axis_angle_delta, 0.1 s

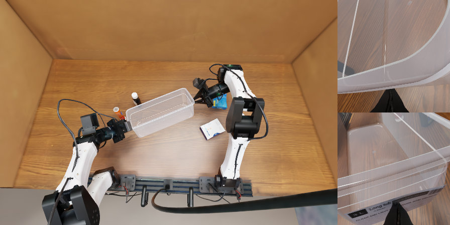R 373 -118 154, -19 83 -53, 94 0 -34, 0. L 246 186 129, 51 -64 -58, -86 -41 -30, 0. Camera -8 -21 874, 41 3 -91, 3 -100 -2

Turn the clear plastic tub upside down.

right position: -0.9 2.5 0.7; rotation: -0.09 0.89 -0.45 27.6
left position: 0.2 -1.5 2.7; rotation: -0.69 0.60 0.39 24.8
